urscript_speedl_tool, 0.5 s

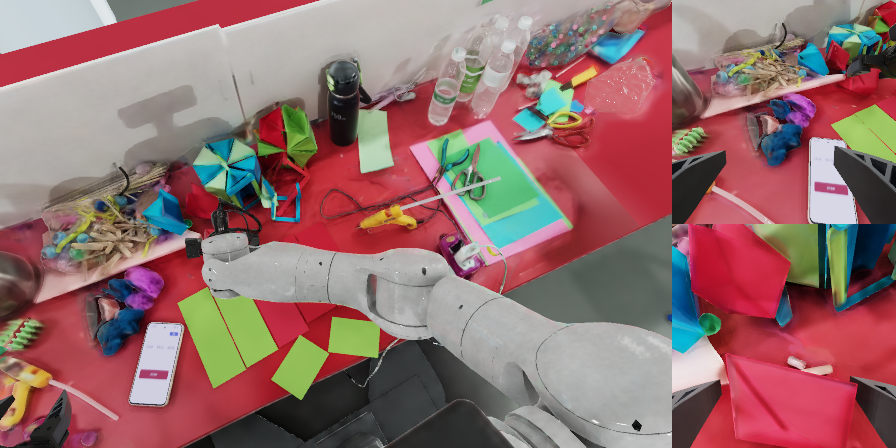R -264 843 371, -31 78 55, 95 20 25, 89. L -464 670 25, -7 59 81, 100 0 8, 90. Camera 892, 0 90 44, 100 0 0

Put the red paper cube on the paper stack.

speedl(in_tool([0.000, 0.000, 0.000, -0.01, 0.00, 0.01]), a=5) # right
rq_move(70) # right
speedl(in_tool([0.000, 0.000, 0.000, 0.00, 0.00, 0.00]), a=5) # left
rq_move(0) # left
